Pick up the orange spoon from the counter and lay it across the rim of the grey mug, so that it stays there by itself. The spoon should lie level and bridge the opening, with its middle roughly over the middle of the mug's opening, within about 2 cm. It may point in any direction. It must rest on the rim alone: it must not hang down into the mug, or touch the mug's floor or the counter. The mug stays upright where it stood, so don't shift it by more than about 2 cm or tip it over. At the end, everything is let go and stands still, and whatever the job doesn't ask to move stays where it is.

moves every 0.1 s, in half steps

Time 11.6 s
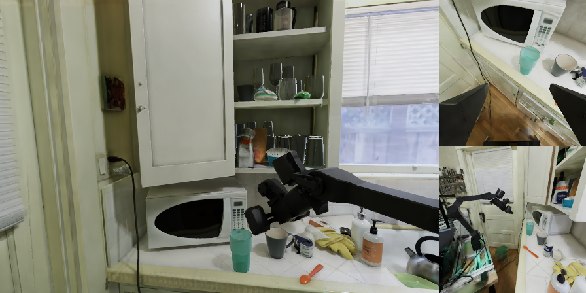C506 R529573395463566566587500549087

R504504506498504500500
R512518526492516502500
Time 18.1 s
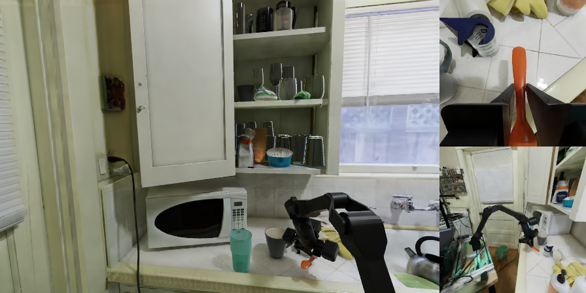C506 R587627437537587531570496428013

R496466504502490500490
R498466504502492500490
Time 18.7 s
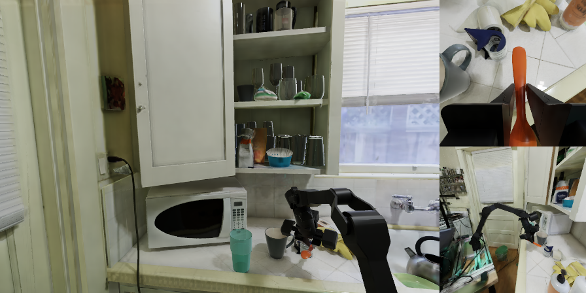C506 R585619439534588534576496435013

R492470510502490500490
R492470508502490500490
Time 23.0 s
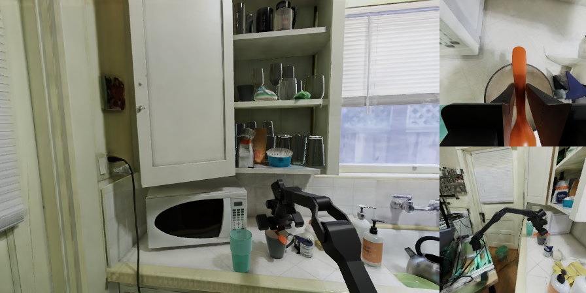C506 R559618468495583555599500510013

hold
R500500500500500500521
R500500500500500500521
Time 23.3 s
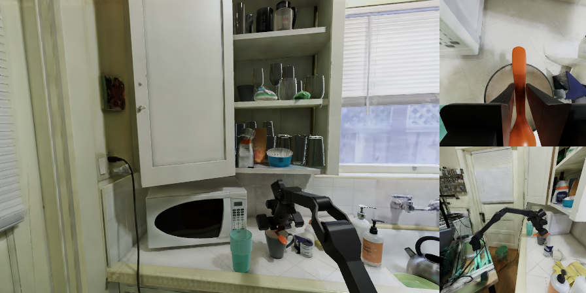C506 R559618468495583555599500510025

R500500500500500500519
hold
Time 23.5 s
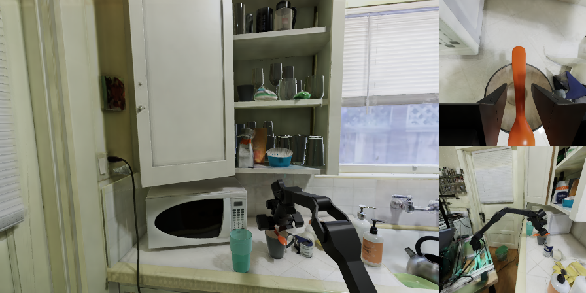C506 R559618468495583555599500510033

hold
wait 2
R500488496
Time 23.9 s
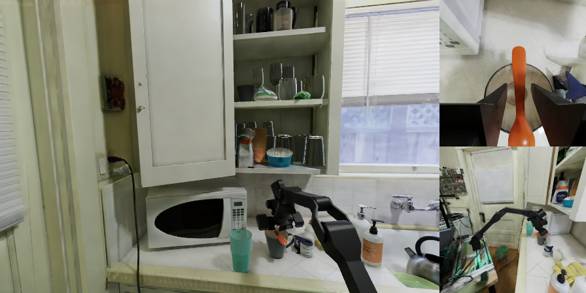C506 R559618468495583555599500510033

R500476492
R500470490
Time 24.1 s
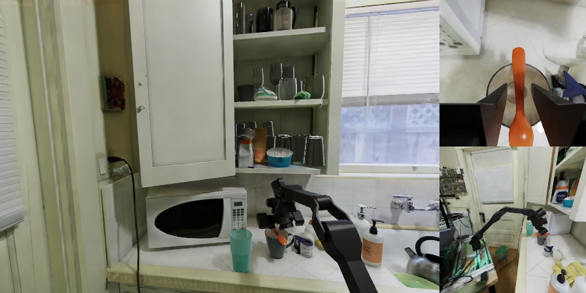C506 R559615467495583555599500510033

R500470490
R500472490
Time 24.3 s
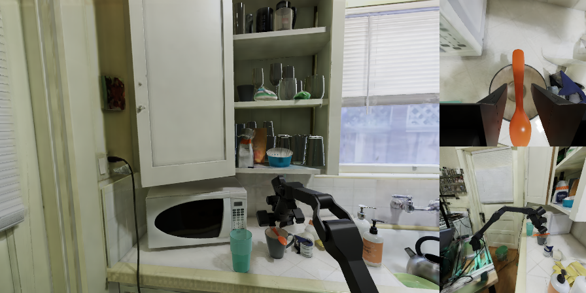C506 R559612466495583555599500510033

R500474492
R500474490
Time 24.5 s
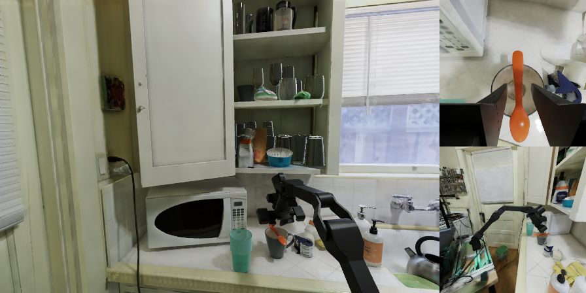C506 R559610465495583555599500510033

R500474486
R500472484
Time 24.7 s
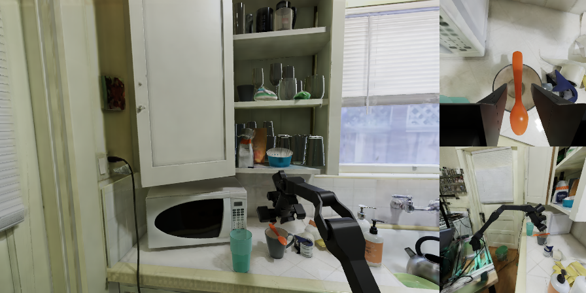C506 R559607464495583555599500510033

R502474484
R502474484
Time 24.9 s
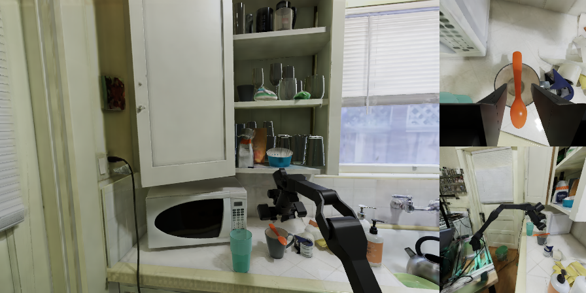C506 R559604462495583555599500510033

R500478486
R500486492
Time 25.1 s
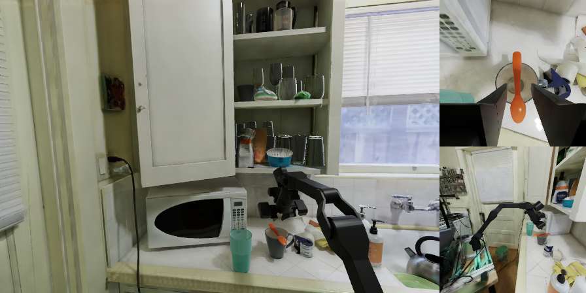C506 R559602461495583555599500510033

R500496498
hold
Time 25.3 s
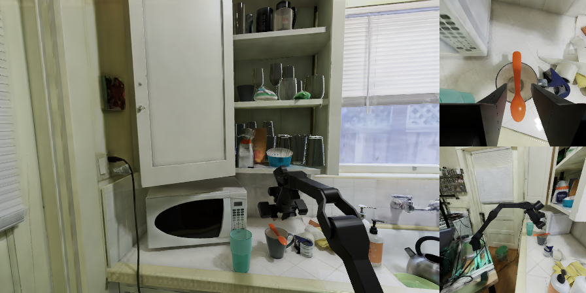C506 R559602461495583555599500510033

hold
hold
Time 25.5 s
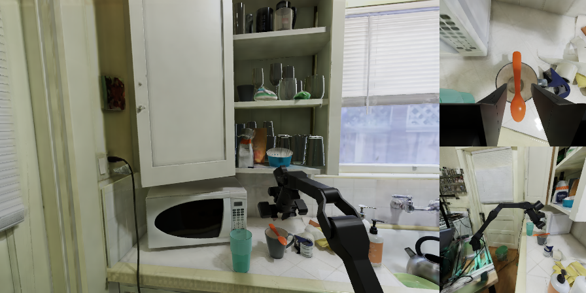C506 R559602461495583555599500510033

hold
hold
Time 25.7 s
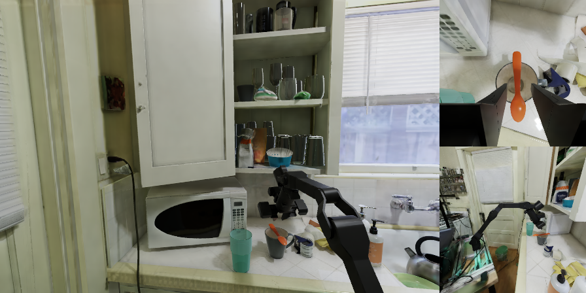C506 R559602461495583555599500510033

hold
hold
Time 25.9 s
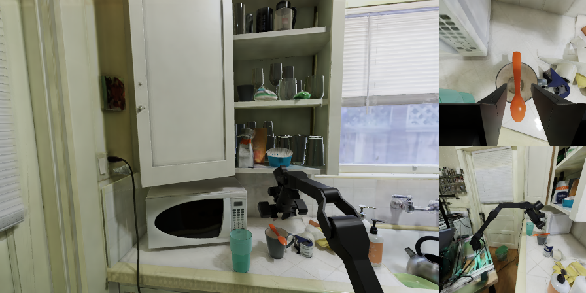C506 R559602461495583555599500510033

hold
hold
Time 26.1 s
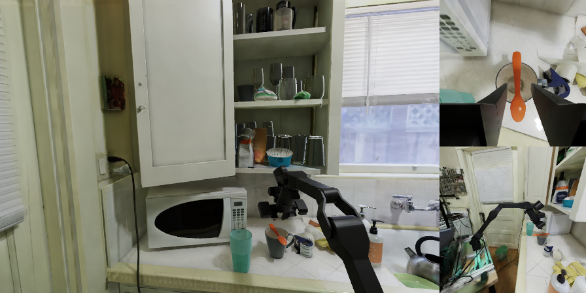C506 R559602461495583555599500510033

hold
hold
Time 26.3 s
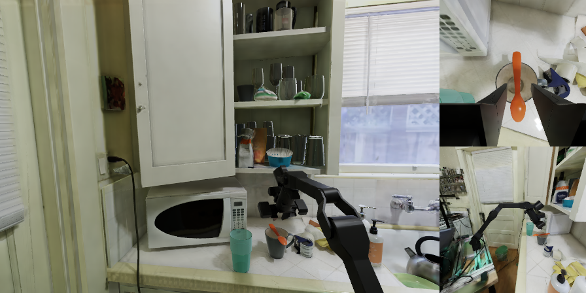C506 R559602461495583555599500510033

done
